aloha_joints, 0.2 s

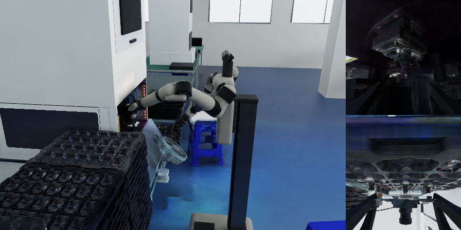R joints 59 116 18 -102 -85 20 5, 352 -475 -142, 74 4 -67, -6 100 -1, 69. L joints 51 160 60 -93 -59 -15 14, 596 137 92, 55 -44 -71, 63 77 1, 55. Camera 66 1790 782, 13 -93 -34, -99 -13 0
[0.890, 2.793, 1.054, -1.626, -1.037, -0.268, 0.245, 0.61, 1.034, 2.025, 0.311, -1.772, -1.475, 0.357, 0.095, 0.76]

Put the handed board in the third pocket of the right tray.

[0.941, 2.862, 1.051, -1.544, -1.024, -0.243, 0.257, 0.62, 1.034, 2.025, 0.311, -1.772, -1.475, 0.358, 0.095, 0.57]
